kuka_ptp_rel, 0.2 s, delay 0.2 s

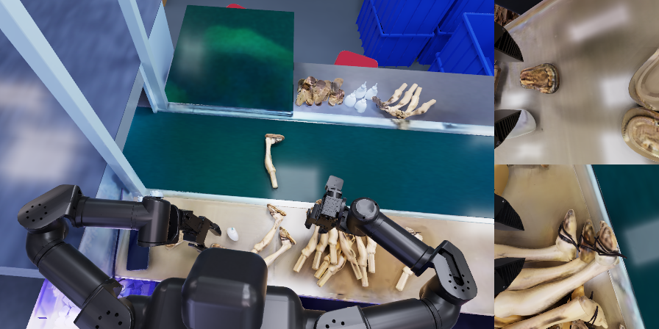R joints -91 -75 98 -123 -169 24 -77, 344 -271 68, 1 1 -100, -31 -95 -1, 30. L joints -107 58 -110 -145 -118 -50 25, 259 80 64, -7 -44 -90, 98 -21 2, 55. Camera -5 -37 1158, 47 2 -88, 8 -100 2

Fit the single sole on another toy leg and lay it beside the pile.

R: PTP_REL {A1 -0.05, A2 0.27, A3 0.01, A4 1.35, A5 0.32, A6 1.92, A7 0.27}
R: GRIP(30.5)
L: PTP_REL {A1 0.47, A2 -0.59, A3 -0.71, A4 0.19, A5 -1.25, A6 0.28, A7 0.50}
L: GRIP(56.7)
